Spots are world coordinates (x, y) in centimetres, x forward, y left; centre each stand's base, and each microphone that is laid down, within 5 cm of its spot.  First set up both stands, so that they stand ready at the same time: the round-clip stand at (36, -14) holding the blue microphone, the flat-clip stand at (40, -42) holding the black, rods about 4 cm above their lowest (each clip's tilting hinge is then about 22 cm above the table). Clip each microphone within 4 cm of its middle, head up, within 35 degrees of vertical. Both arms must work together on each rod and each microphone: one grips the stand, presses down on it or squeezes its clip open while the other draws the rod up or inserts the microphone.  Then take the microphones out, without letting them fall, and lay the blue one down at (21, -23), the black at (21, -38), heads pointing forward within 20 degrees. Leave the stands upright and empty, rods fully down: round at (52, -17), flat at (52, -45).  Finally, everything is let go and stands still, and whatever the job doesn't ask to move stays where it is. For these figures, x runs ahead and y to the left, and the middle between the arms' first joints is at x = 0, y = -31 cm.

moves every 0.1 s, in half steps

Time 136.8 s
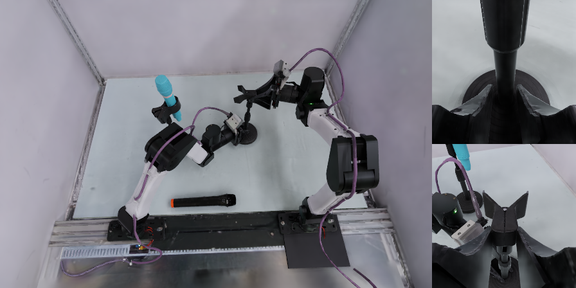C561 R530669395404505526526500596026 L533723397580506559560499420025

R503580488456504496490
R503576488458504496490
R503574488458504496490
R503574488460504496490
R503572488460504496490
R503572488460504496490
R503572488460504496490
R500546492472502497490
R500520496486500499490
R500520496486500499490
R500522496484502499490
R500522496484502499490
R500522496484502499490
R500522496484502499490
R500522496484502499490
R500522498484502499490
R500522496484502499490
R500522496484502499490
R500522496484502499490
R500522496484502499490
R500522496484502499490
R500522496484502499490
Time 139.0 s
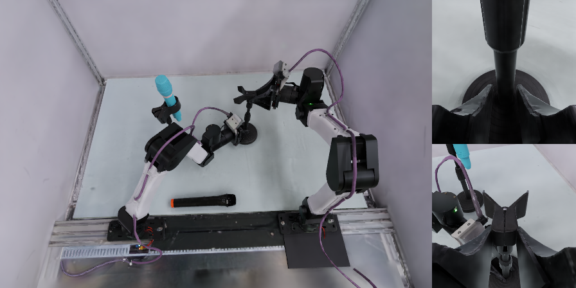C561 R530670395404506526526501596026 L533723397580506559560499420025

R500498498500500500490 L500502500498500502537
R498474500514498501490 L500502498496500504537
R498474500514498501490 L502482500502500498527
R498478500512498501490 L504460500506502494500
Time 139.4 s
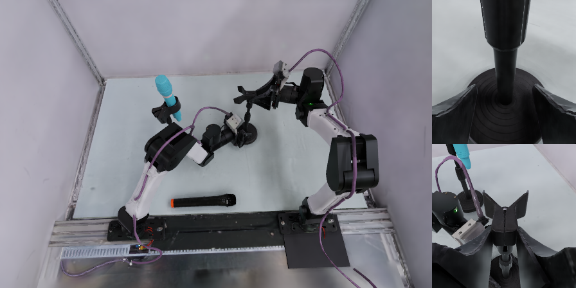C561 R530670395404506526526501596026 L532724397580508559560499420062

R498478500512498501490 L485456485508502492500
R498478500512498501490 L466462470508502494500
R498478500512498501490 L423510440493500512500
R498478500512498501490 L392560416480498529500
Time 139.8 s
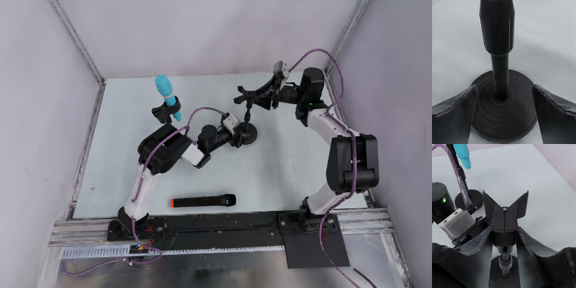C561 R530670395404506526526501596026 L530718393581505559559499419062

R498478500512498501490 L391550408470498546500
R498478500512498501490 L401522411465498556500
R498478500510498501490 L429506410467504560500
R500478500510500501490 L443520403469508564500
